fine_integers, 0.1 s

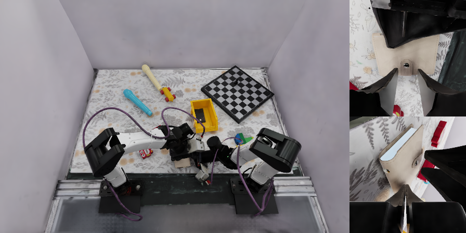R 160 -8 26, 4 85 -52, 0 52 85, 0. L 142 35 45, 2 -37 -93, -100 -8 1, 35. Camera -195 54 953, 53 0 -85, -1 -100 -1
16049,-836,2577,311,27105,15238,0,14217,3479,4477,20945,-19361,3914,3476

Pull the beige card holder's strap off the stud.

15814,-1177,1910,459,27472,14901,0,14445,3330,3685,21115,-19187,4053,3442
